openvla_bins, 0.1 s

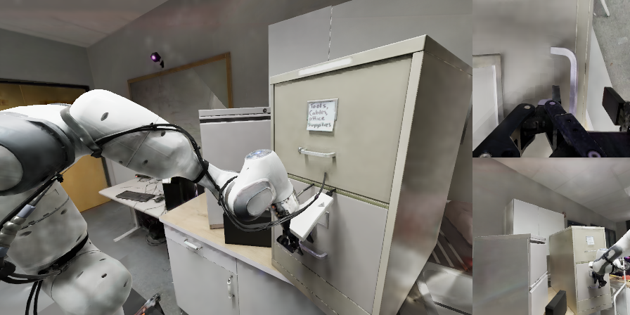R 212 274 566, 46 83 33, -74 56 -38, 49. Camera 652, -5 -97 -23

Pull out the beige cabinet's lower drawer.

128 128 128 128 128 128 144
